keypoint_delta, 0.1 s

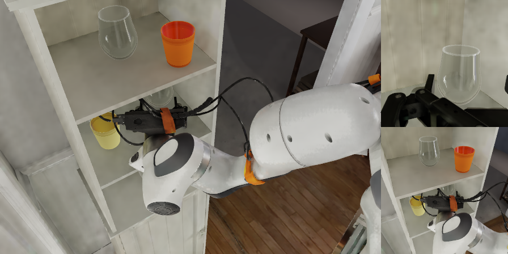R -88 635 672, -10 5 99, 100 0 10, 88. Camera 981, 0 74 67, 100 0 0

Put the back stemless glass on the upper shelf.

R499500508500501499500501500
